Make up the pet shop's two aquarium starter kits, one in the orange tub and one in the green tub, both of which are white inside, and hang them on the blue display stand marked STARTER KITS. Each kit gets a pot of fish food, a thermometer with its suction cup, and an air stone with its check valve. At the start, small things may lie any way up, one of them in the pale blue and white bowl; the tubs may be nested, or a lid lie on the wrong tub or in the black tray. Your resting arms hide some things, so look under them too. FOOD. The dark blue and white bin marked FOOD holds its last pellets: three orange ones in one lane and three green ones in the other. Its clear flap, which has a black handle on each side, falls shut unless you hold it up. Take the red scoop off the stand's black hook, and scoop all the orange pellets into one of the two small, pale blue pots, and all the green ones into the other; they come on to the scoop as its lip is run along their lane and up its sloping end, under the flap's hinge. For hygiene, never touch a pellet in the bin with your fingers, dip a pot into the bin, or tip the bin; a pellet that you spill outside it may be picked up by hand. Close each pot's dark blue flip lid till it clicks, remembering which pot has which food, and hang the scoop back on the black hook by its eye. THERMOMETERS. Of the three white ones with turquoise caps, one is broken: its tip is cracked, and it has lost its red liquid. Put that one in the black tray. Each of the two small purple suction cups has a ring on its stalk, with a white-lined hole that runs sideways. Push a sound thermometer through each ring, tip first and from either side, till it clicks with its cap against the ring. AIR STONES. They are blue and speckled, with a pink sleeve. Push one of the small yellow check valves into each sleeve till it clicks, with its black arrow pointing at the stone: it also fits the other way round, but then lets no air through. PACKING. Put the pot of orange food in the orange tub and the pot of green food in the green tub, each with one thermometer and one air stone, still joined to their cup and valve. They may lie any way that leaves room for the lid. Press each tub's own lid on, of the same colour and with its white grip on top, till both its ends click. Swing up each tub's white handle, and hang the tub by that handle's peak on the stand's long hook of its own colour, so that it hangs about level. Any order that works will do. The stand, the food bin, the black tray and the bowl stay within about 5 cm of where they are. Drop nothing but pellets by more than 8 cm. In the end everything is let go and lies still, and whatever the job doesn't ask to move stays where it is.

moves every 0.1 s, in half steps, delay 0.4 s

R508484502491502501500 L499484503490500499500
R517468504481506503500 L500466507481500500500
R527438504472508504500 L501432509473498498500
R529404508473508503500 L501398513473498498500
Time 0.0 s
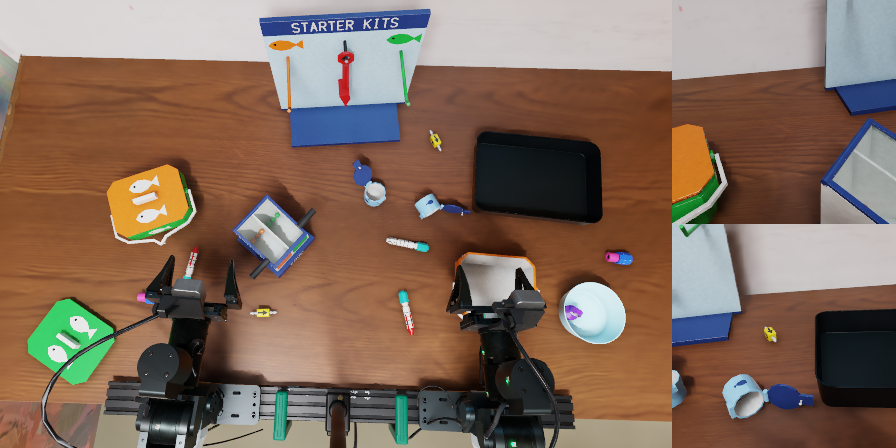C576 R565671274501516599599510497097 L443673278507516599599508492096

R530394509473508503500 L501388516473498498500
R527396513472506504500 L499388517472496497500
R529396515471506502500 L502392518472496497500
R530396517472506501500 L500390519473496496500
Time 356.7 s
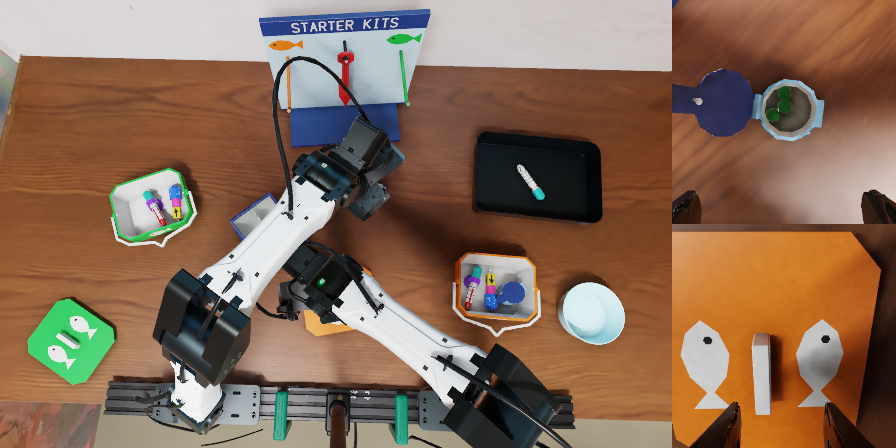C576 R498702265498600502485498599031 L515687316530592525564500424065

R520530483493498493500
R520530483496500493500
R518530484497500495500
R520532483494500494500
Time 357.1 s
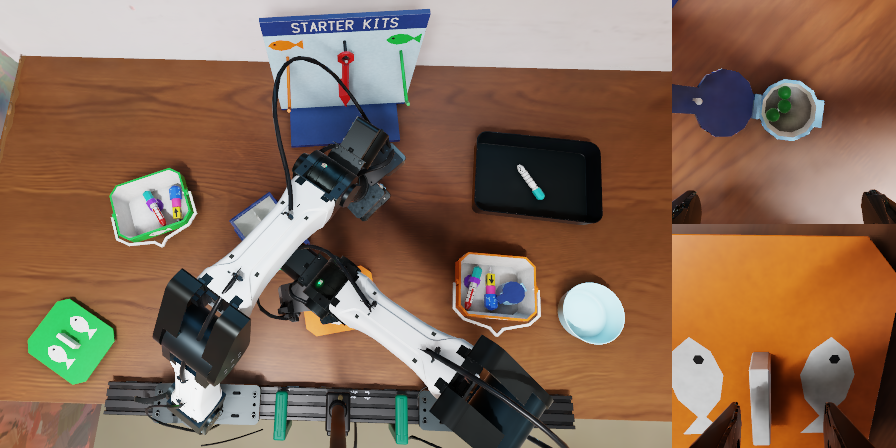C576 R498707265498600502484498599031 L515687316530592525564500424065

R521528482493500493500
R520524483493500493500
R520518483496500493500
R518516484497500495500
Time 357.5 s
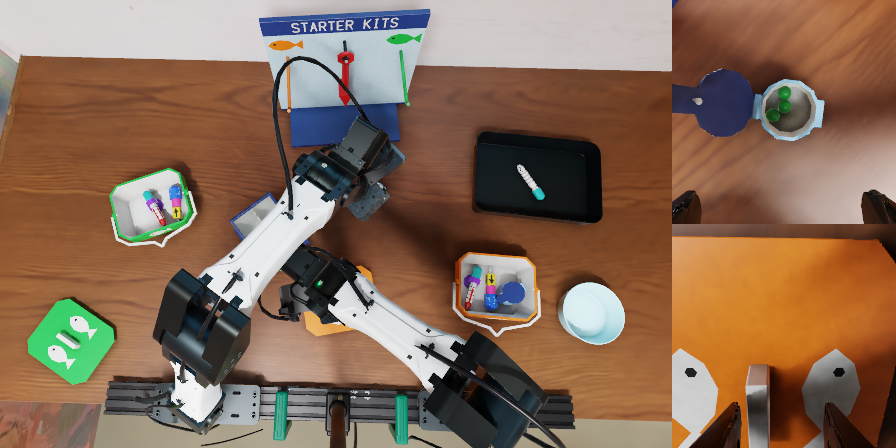C576 R498709265498600502483498599031 L515687316530592525564500424065

R518514484497500495500
R519514485496500493500
R514508489
R509504492
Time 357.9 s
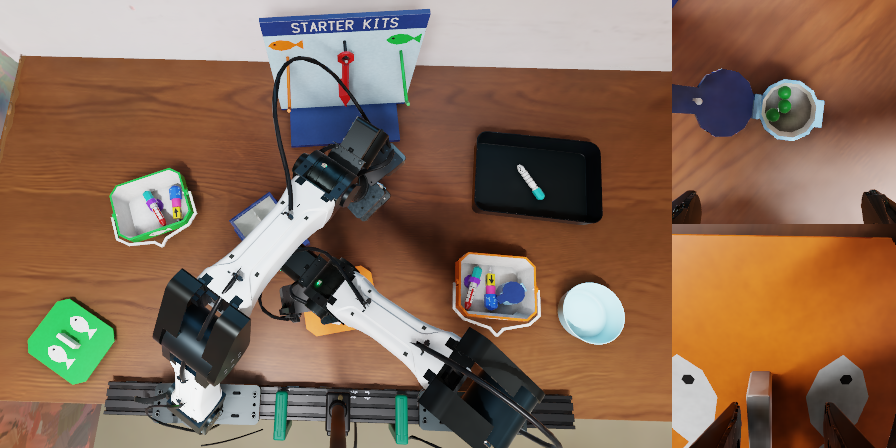C576 R498711265499600501483499599031 L515687316530592525564500424065

R508502495
R503500498
hold
hold
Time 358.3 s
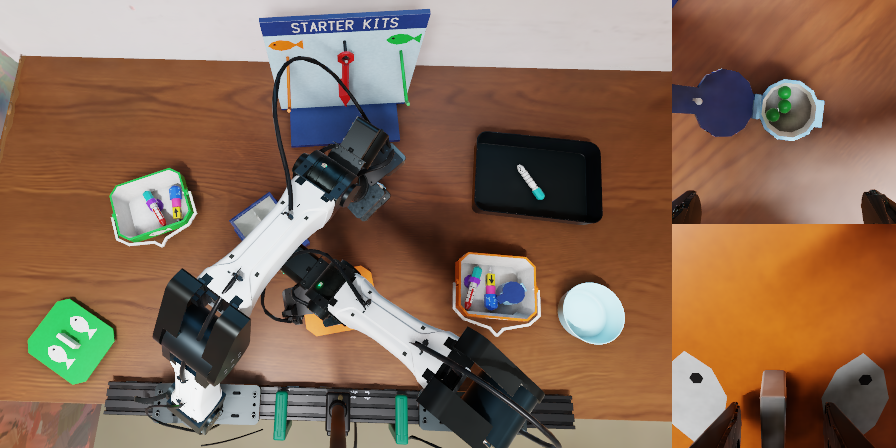C576 R499712263500600500483500599031 L515687316530592525564500424065

R503500501500500500470
R503500501500500500470
R501500502500500500490
R501500502500500500492
R501500502500500500492
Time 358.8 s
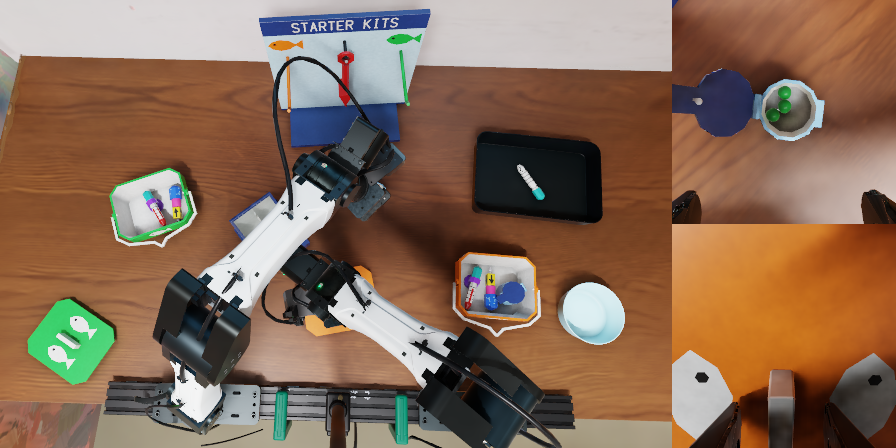C576 R500713263501600500483501599021 L515687316530592525564500424065

R501500502500500500492
R501476502 L505508526500504500500
R501454502 L506518551500510500500
R502434499501502502492 L513526572502516499500
R492418505505504508492 L509526584503520498500
R481424515511504514492 L509510566504518495500
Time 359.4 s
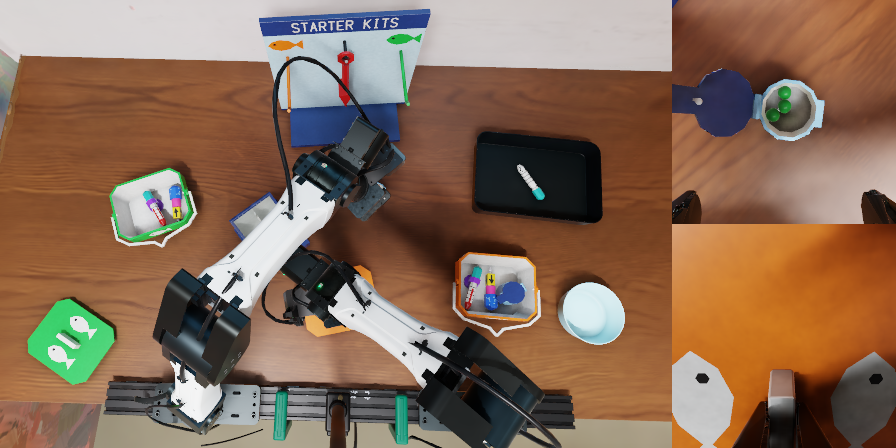C576 R500713263501600499483501599009 L515687316530592525564500424065

R502432511511510514492 L511510543503516493500
R533442500509516511492 L513516527503514493500
R533454496507514507492 L513510520503510493500
R550464501503516505492 L510510515503508493500
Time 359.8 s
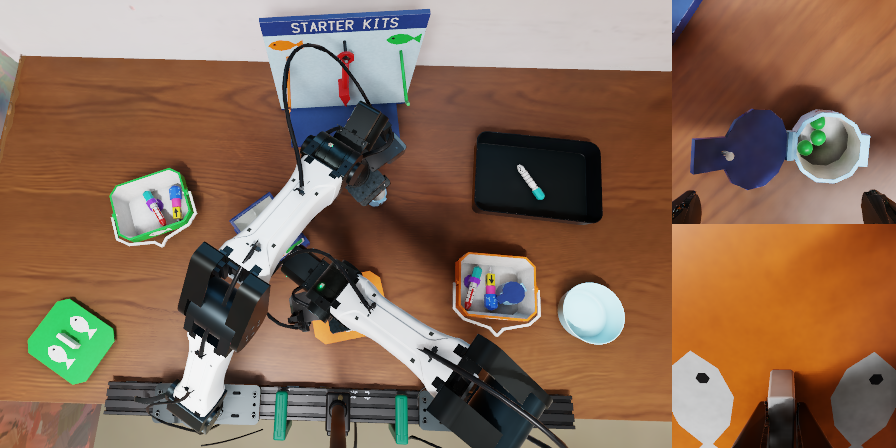C576 R504709259507600494483507598009 L516693325528593523561501421065

R564472504503516505492 L509506513502504492500
R583472504502516503492 L506512510500504493500
R557472504503510505492 L502516503497504495500
R555476508503506505492 L501518497496504498500
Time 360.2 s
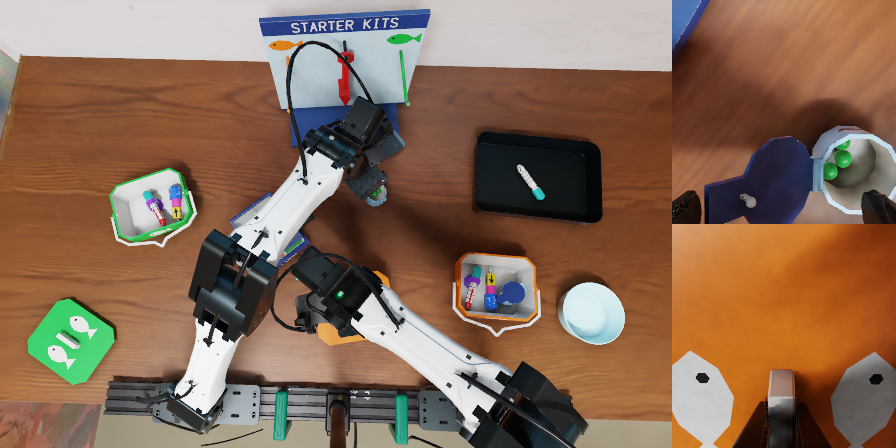C576 R507700259502600498487502599009 L516699330529593522557501418065

R566478510503504505492 L502514492
R580476510502506503492 L505510492
R559478510503502505492 L505506492
R559480510503500505492 L509498492
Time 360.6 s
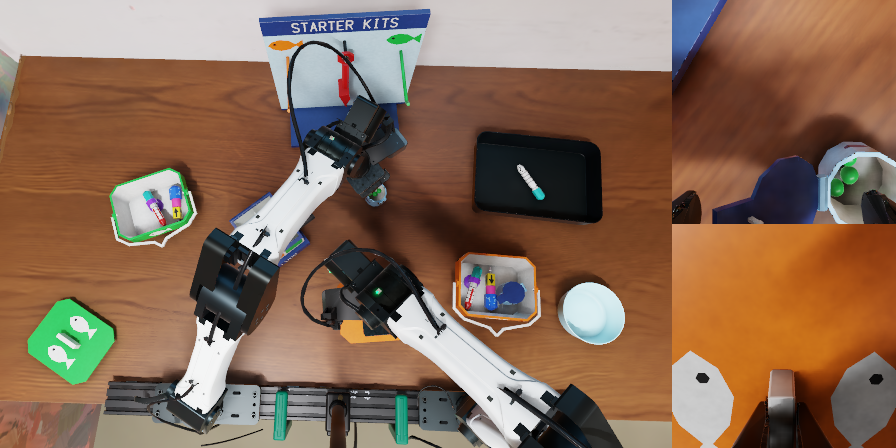C576 R518698259502600498495502600009 L518699331531592524556502417065

R569482511502500503492 L513494487
R581480512502502503492 L514488484
R560482512 L511486488
R560484512505496504492 L515480486
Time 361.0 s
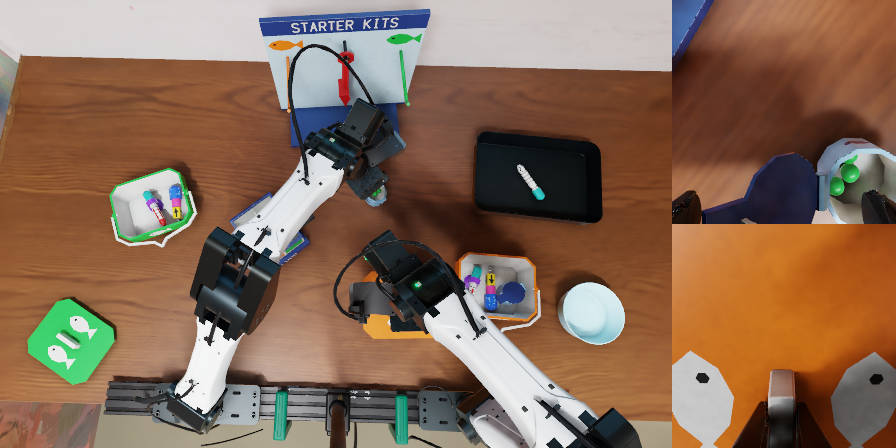C576 R530696260502600498501502600009 L517701330531592523556502417065

R568484513504498502492 L518474484501502494500
R578484514 L521470482501502494500
R580482518502498503492 L523464480503500493500
R581482519504496502492 L524456482503500493500
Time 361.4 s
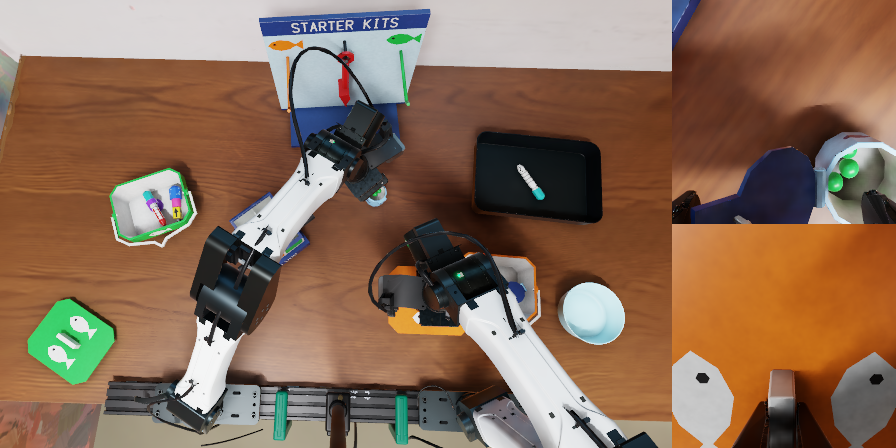C576 R542694262501600498506502600009 L517702330530593522556501417065

R581480522505496504492 L523452480505500492500
R557480523507494503492 L520448487506498491500
R556476528507492503492 L521446482505498492500
R567476533507494503492 L526444481506498491500
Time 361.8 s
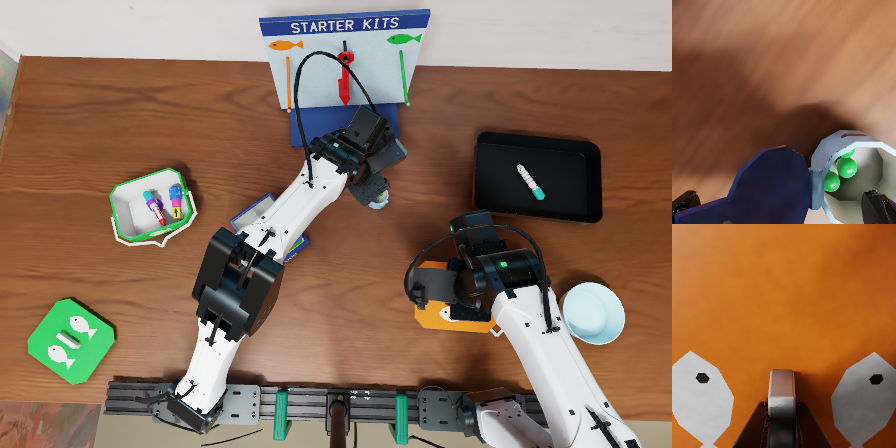C576 R556693264501600496510503599009 L518704327529594520555500417065

R562478534507496503492 L524446482507500493500
R552484529507494503492 L525450477507500493500
R545486526506494501492 L527454471507498493500
R535498525506496501492 L529458464506498494500
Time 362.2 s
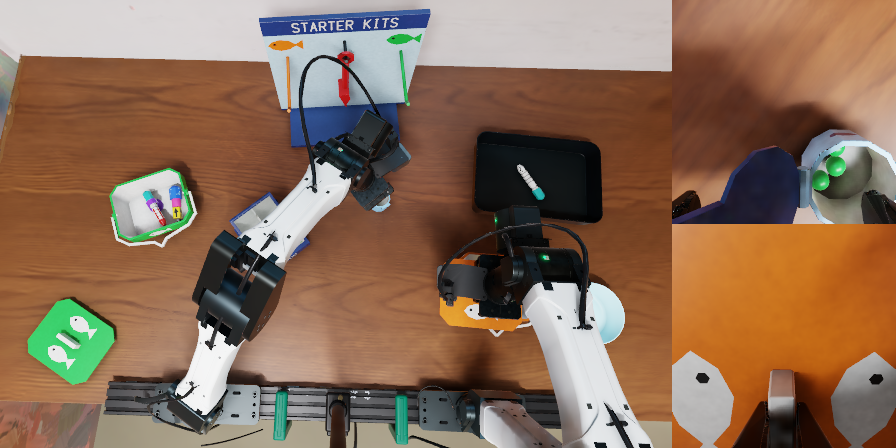C576 R567692265500600496512504599009 L520703324530594519555499417065

R525508524507496500492 L532460461506498494500
R513516520507496500492 L532464461507498493500
R509522513 L528468463506496494500
R504520502 L523472469505496492500
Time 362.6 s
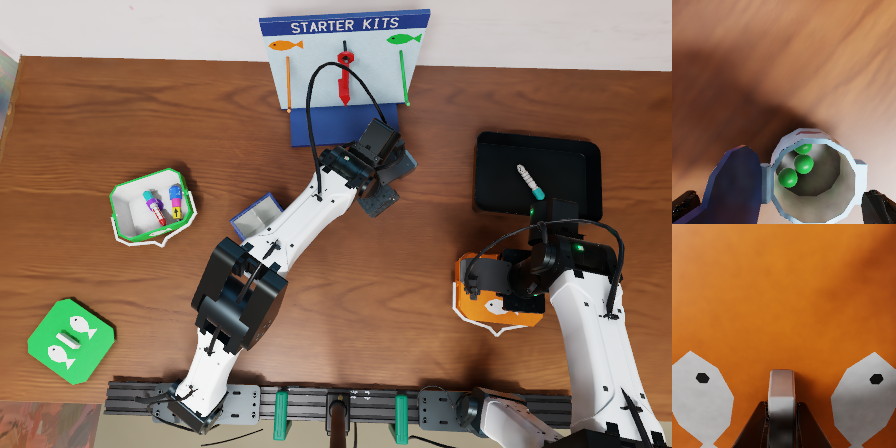C576 R576692267500600496512504599009 L522702320530594519555499416065

R503512501 L519476478505496492500
R502502503 L513454487506494494500
R503500505 L509432496506494494500
R503500505 L510426501507494493500
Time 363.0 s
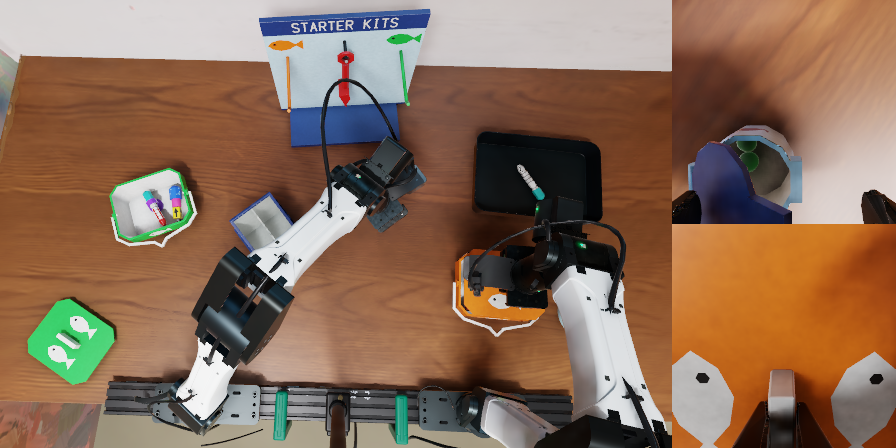C576 R578694269500600499511501599009 L526703314530594519554500416065

R503500505 L513420509512484490460
R503500505 L515416512514472489460
L511424510514462489460
L506434510513454487474
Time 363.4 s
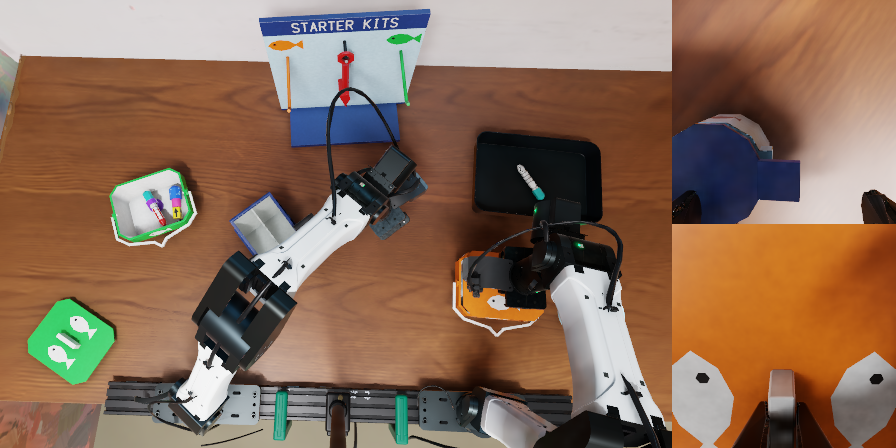C576 R578696269500600498510502599009 L526704310528594518556499417065

L501448509512448490489
L493458507509444492500
L493460507511442491500
L493458507512440490500
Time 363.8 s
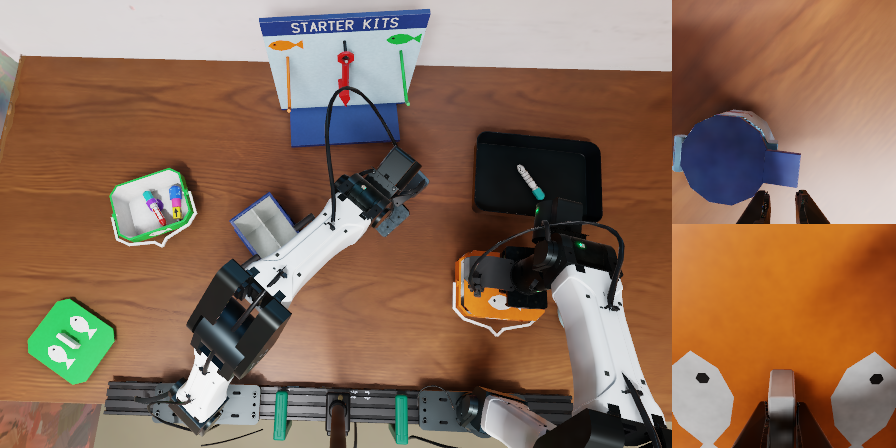C576 R579696269500600498511502599009 L527699311527593524565500424005

L493456507512438490500
L494454509512438490500
L492454510512440490500
L493452512515442490500
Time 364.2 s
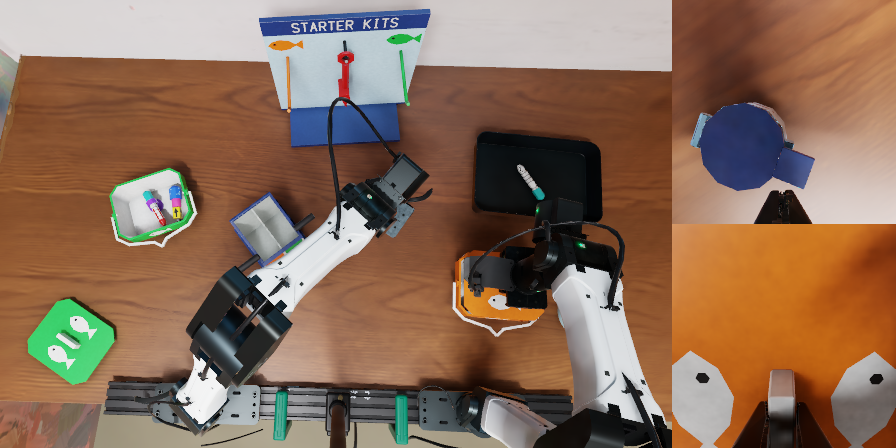C576 R578696269500600498510502599009 L526699311522592532580502440000

L498450515517442489500
L500452519517442489500
L502458518516444488500
L502472518515448490500
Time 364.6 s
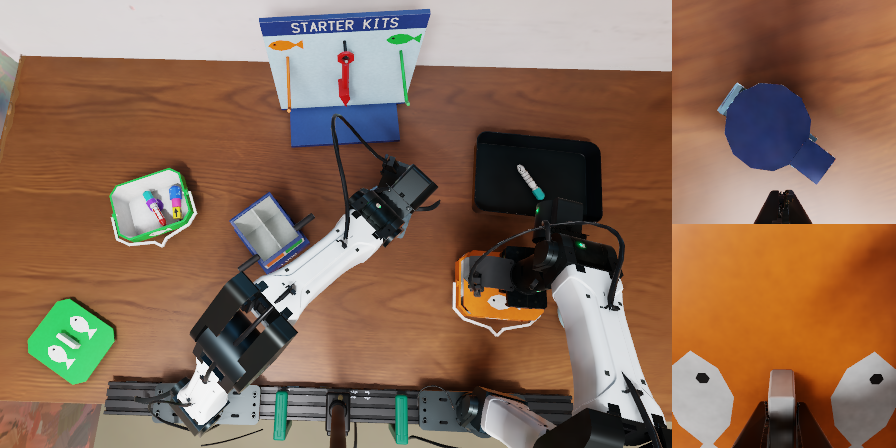C576 R578696269499600498510502599009 L523699310510591539595504468000

L501484513510464494500
L505488511508478495500
L506484510507488496500
L508484509505492497500
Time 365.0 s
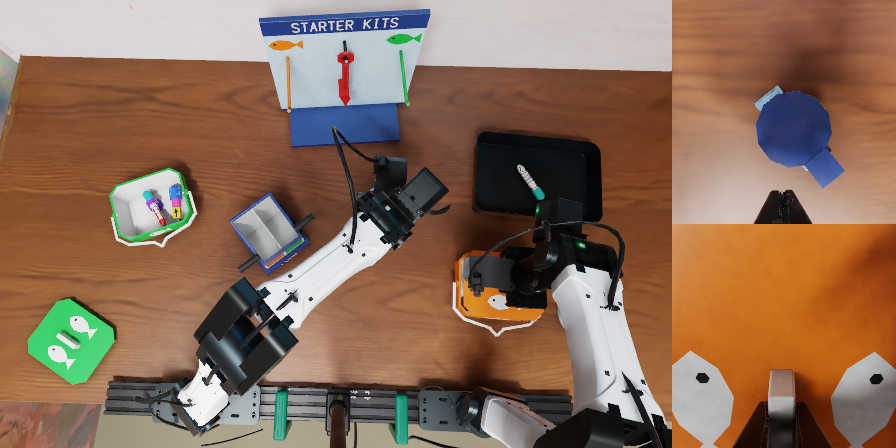C576 R578696269499600498510502599009 L522694311501589545600502493000

L510484508506496498500
L510486508506496498500
L508488505
L507492503
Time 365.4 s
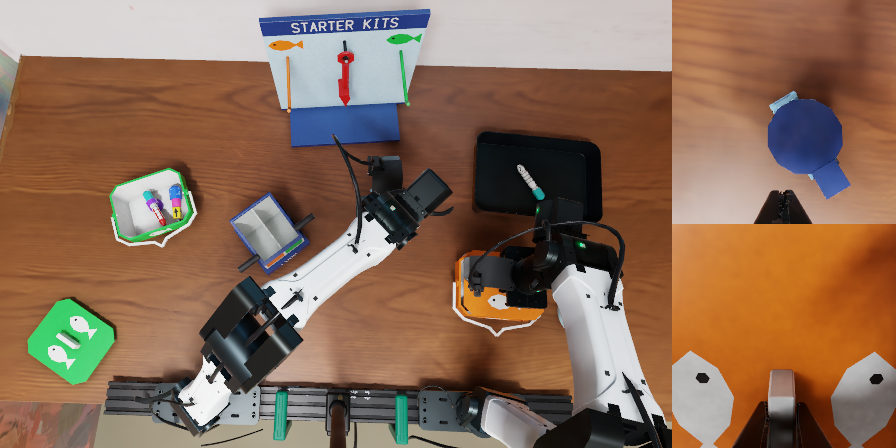C576 R578696269499600498510502599009 L521694312497588547600501504000

hold
hold
hold
hold
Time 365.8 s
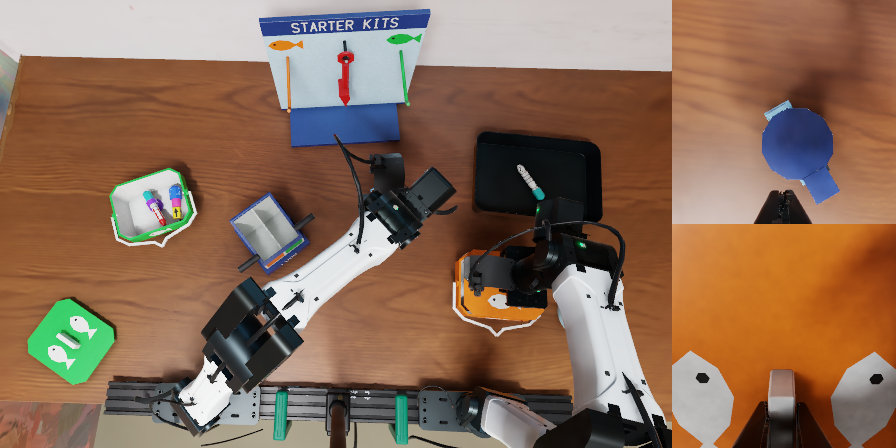C576 R578696269500600498510502599009 L522692313497587549600500506000

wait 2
R498502497
R495504496
R495508496
R495510492
R494510490
R493510485
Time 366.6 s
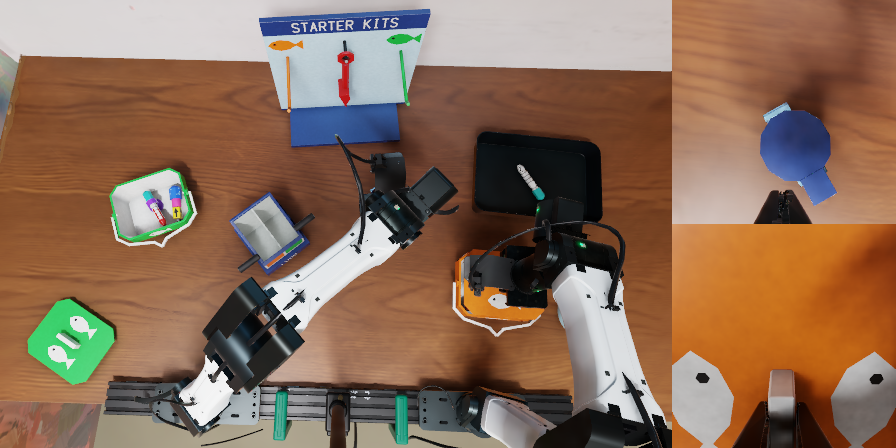C576 R578696269500600498510502599009 L522692313497587549600500507000

R493510485
R493510485
R493510485
R493510485
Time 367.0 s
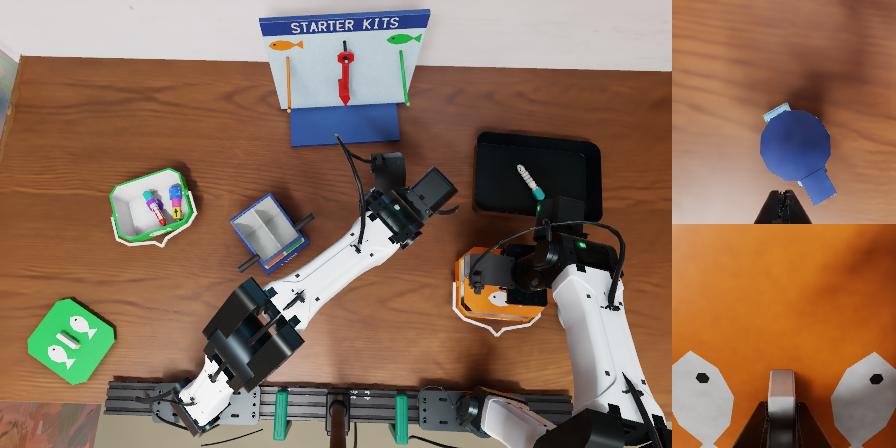C576 R579696271500600500510500599009 L522692313497587549600500507000

R493508485
R496506491
R497502495
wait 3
R500502500
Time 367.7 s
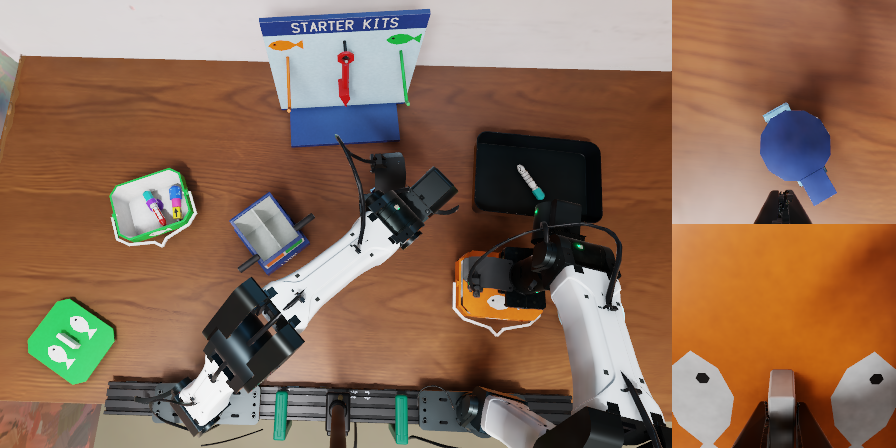C576 R578697269499600498510502599009 L522692313497587549600500507000

R500508500
R500512500
R499514498
R497518495496500500492
